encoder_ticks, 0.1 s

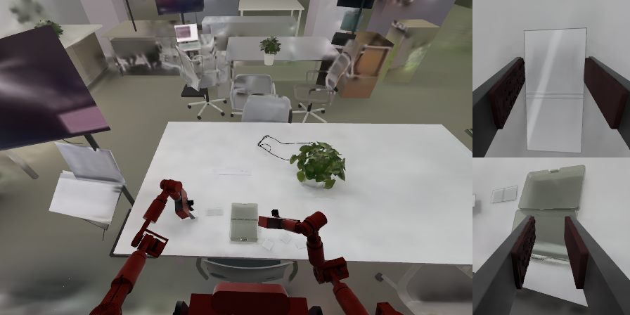R joints 148 -97 -105 -97 24 113 32, 467 -90 202, 53 40 -75, 15 -91 -37, 23. L joints -147 -85 121 -47 -43 90 54, 584 310 42, 5 -28 -96, -96 -28 3, 48. Camera -63 16 1156, 71 3 -71, 3 -100 -1
3736,943,858,940,2319,3328,2415,23,378,1082,3423,1517,1564,3067,2661,48

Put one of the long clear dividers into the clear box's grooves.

3700,916,860,947,2298,3272,2460,22,367,1042,3376,1508,1541,3097,2492,37
